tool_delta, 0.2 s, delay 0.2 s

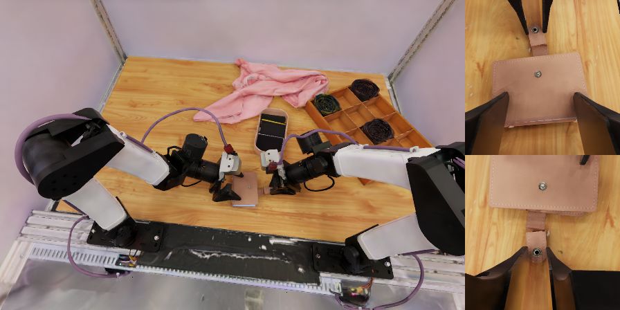R 120 687 283, -75 66 -6, -6 3 100, 20. L 21 671 286, 92 38 -11, -11 0 -99, 70. Camera 714, 0 86 50, 100 0 0

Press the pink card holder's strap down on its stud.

R513500495499501500497 L487501503500497498501
